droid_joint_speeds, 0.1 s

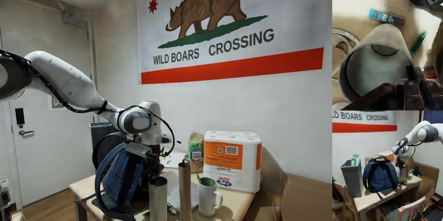R joints -7 35 -5 -90 1 123 -10, 676 -136 184, -3 -3 -100, 5 100 -3, 4. Camera 220 -627 567, 74 66 -11, 66 -75 -2

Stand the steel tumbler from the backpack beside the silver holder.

[-0.01, 0.00, 0.01, 0.01, 0.02, -0.01, -0.01, 1.00]
